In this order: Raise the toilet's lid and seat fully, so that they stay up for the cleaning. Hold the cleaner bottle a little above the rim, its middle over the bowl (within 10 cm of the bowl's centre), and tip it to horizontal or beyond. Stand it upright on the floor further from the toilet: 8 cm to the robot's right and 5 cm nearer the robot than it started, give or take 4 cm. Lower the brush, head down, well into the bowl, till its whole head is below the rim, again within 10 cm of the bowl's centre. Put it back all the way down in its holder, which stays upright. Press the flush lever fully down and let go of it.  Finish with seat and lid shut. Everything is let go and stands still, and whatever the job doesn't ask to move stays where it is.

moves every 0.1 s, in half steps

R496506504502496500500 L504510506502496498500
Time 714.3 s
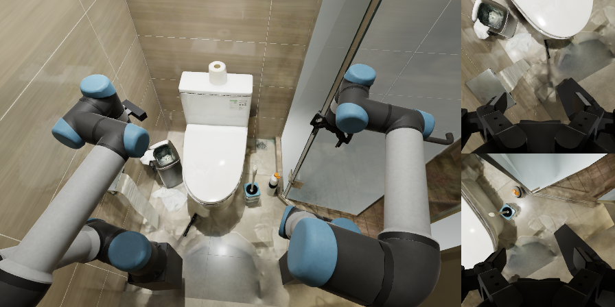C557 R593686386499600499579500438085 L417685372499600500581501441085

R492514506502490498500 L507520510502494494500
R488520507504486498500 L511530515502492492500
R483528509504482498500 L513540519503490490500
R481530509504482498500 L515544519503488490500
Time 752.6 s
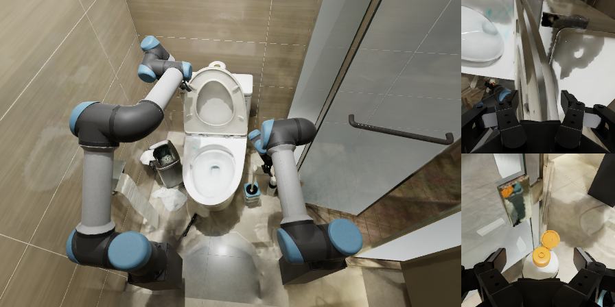C557 R579844438553571453434499425085 L449722501546588510489494599056

R504546494 L482468499
R504546494 L480466499
R504546494 L480466499
R504538494 L484470499
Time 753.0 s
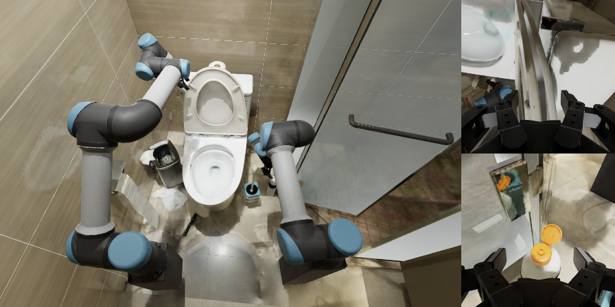C557 R579849438553571453434500425085 L447719501546588510489494599056

R504536496 L484472499
R502532496 L484472499
R502532496 L484474499
R502530496 L484474499
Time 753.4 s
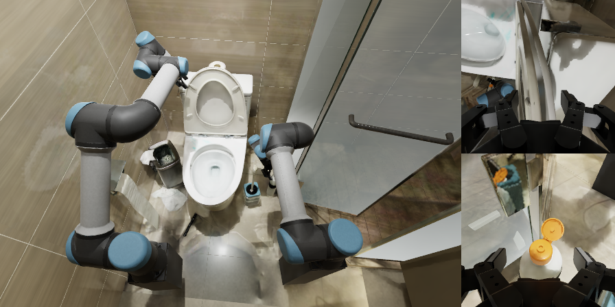C557 R580853437553571454434500425085 L446717500546588510489494599056

R502528498 L486474499
R502526498 L486476499
R502522498 L488478499
R502520498 L490480499
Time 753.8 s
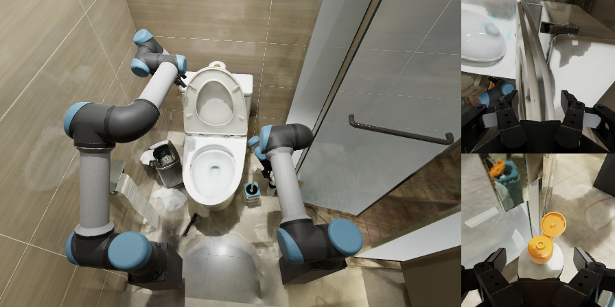C557 R580857437553571454434500425085 L444715500546588510489494599056

R502518498 L490480499
R500516498 L492482500
R500514498 L492482500
R500514498 L492484500
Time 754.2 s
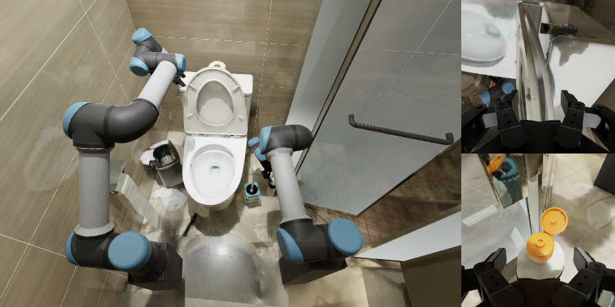C557 R580859437553571454434500425085 L443713500546588510489494599056

R500512500 L492484500
R500512500 L492486500
R500510500 L494486500
R500510500 L494486500
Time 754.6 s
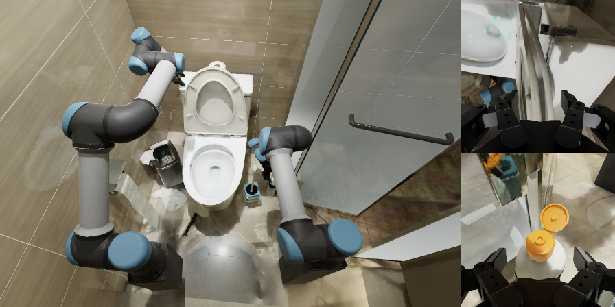C557 R580860436553571454434500425085 L443712500546588510489494599056

R500508498 L494486500
R500508498 L494486500
R502508498 L494486500
R502508500 L494488500
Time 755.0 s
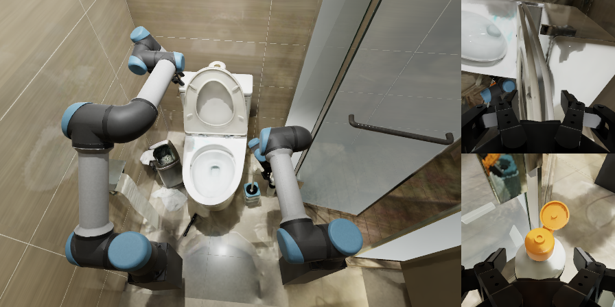C557 R580861436553571454434500425085 L442711500546588510489494599056

R502508500 L494488500
R500508500 L494488500
R500510500 L494488500
R500510500 L494486500
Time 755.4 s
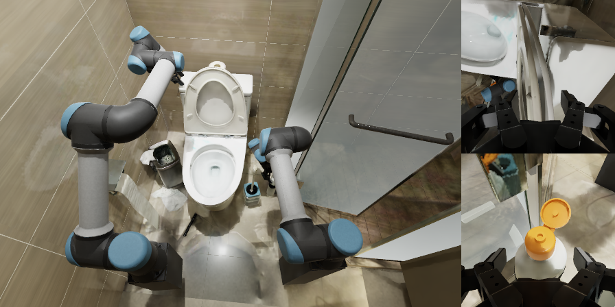C557 R580862436553571454434500425085 L442711500546588510489494599056

R500508500 L496488502
R500504500500500500460 L496490502
R500502500500500500460 L496490502
R500502500500500500460 L498492502
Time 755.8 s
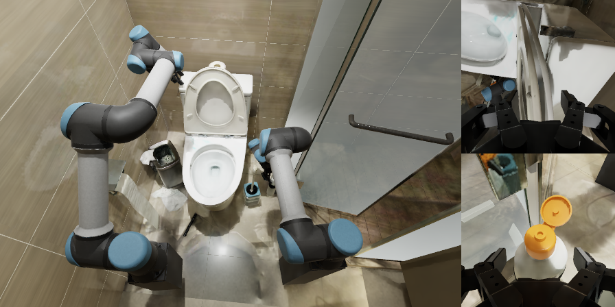C557 R580863436553571454434500425078 L441710500546588511489494599056

L498494500
R500500500500500500460 L498494500
R500500498500500500460 L498496500
R500500498500500500460
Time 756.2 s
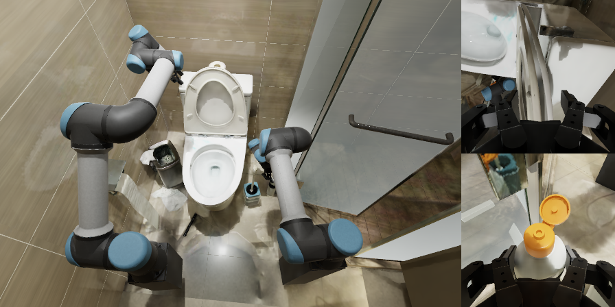C557 R580863436553571454434500425057 L441710500546588511489494599056

R500500498500500500460
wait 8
R494454500502498500490
R490406499504496500490
R478362507510486499490
R465330514516478499490
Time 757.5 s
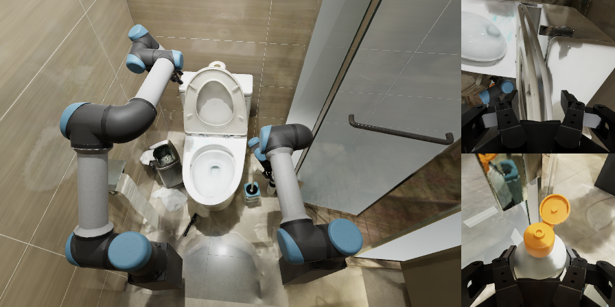C557 R580855436554571456436501423057 L441709500546588511489493599056

R469360514516480499490
R465352520522472501490
R465344522526468502490
R462328526532460504490
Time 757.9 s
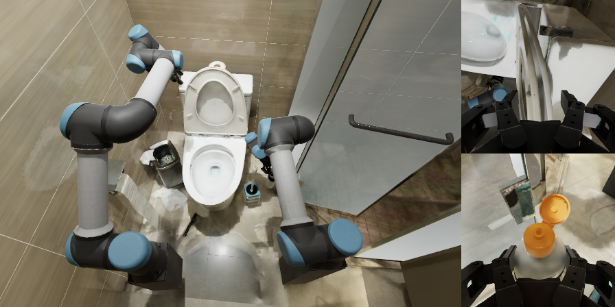C557 R576837438558574468444508417057 L441709500546588511489493599056

R469358520526468504490
R469350520530464504490
R467342518534460504490
R463326520538456504490
